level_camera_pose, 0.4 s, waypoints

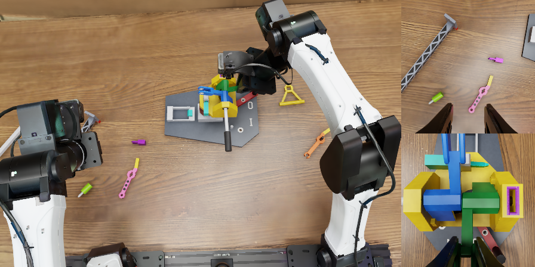R 71 735 371, -44 90 -1, -1 1 100, 15. L -265 663 203, -8 90 43, 98 0 18, 28. Camera 900, -3 94 33, 100 4 0
R518684343456590499499501600015 L434666301492590543598500518028

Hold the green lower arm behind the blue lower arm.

R517684342456590499498500600000 L434666301492590543598500518027
